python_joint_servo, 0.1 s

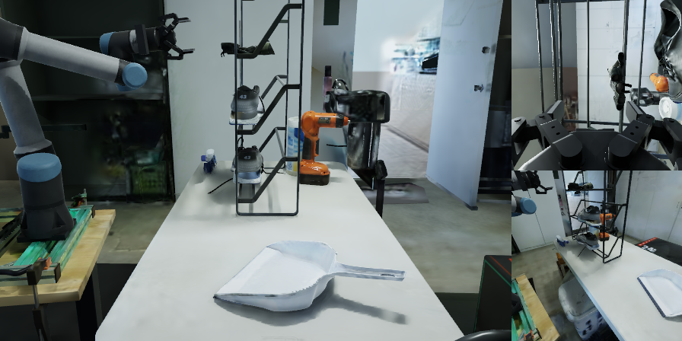R joints -162 -100 117 -204 -122 87, 466 154 506, 96 -25 10, 10 -1 -99, 85. Camera 462 -1319 447, 14 95 -27, 99 -15 0
arm.servo_j([-2.825, -1.754, 2.050, -3.560, -2.138, 1.518])
arm.gripper.move(0.085)

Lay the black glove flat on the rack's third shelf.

finish()
